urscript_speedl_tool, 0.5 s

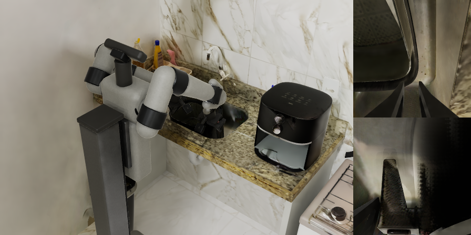R 183 1229 1714, 22 94 28, -78 0 63, 89. L -15 1168 1763, -9 97 23, -75 9 -66, 17. Camera 1337, 0 56 83, 100 0 0

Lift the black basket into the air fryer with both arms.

speedl(in_tool([0.007, 0.012, -0.085, 0.01, 0.10, 0.02]), a=5) # right
rq_move(1) # right
speedl(in_tool([0.000, 0.000, 0.000, 0.00, 0.00, 0.00]), a=5) # left
rq_move(206) # left
